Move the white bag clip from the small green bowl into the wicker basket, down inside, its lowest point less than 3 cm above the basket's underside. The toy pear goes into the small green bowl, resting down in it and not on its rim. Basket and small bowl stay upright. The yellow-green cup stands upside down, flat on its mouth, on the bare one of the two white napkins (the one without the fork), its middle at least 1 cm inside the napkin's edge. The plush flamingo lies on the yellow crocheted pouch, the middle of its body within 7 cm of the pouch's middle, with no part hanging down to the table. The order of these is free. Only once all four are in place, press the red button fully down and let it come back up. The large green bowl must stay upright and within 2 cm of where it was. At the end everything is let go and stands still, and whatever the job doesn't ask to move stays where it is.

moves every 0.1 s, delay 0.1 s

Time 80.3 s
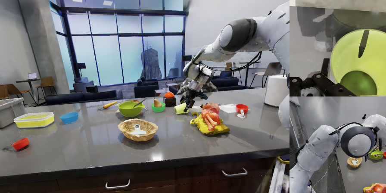C515 R561594469450586491517500401084e594484367

R500492499501500492500
R500487500503500485500
R500485499505500472500
R501481496505501461500
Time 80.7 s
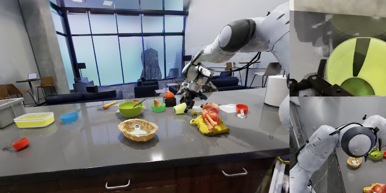C515 R561595470457590494517501401083e590483366

R500479494507501455500
R501477494508502453500
R504480495509502452500
R509484497509503452500
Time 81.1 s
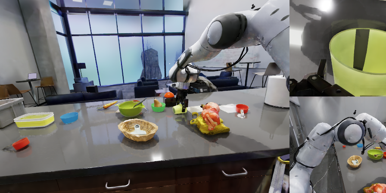C515 R559594470495600498519499402083e578480363

R512487499510503452500
R514490501510503452500
R514492504510504455500
R512492509511504458500
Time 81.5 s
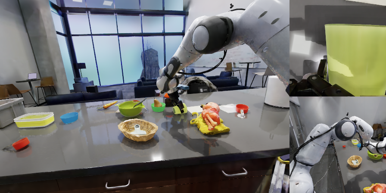C515 R559594466544590506520497402083e560483359

R511489513510504466500
R510486515509504472500
R510482514508504481500
R510485512506504487500
